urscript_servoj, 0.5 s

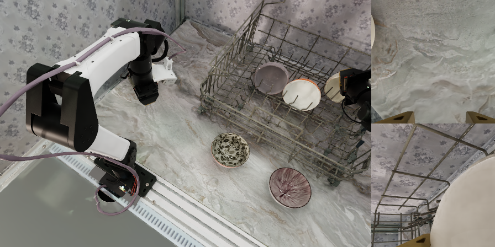R joints 12 121 86 13 -17 63, 584 -127 160, 81 47 -35, -11 -47 -87, 7. L joints 11 72 58 -72 -6 42, 198 364 126, 5 12 -99, -48 -87 -13, 36. Camera -127 9 706, 45 28 -85, 54 -84 1
servoj([0.2134, 2.1098, 1.5080, 0.2351, -0.2891, 1.0964]) # right
rq_move(237) # right
servoj([0.1838, 1.2547, 1.0171, -1.2515, -0.1005, 0.7303]) # left
rq_move(158) # left

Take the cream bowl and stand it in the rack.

servoj([0.2089, 2.1445, 1.4846, 0.2896, -0.2730, 1.1186]) # right
rq_move(199) # right
rq_move(154) # left
